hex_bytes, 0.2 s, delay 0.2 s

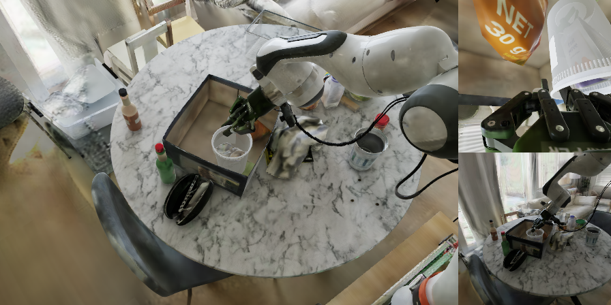R -6 871 651, -70 69 -19, 17 -10 -98, 24. Camera 1003, 0 84 55, 100 0 0

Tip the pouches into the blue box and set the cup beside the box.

7FD807801800800800FFF
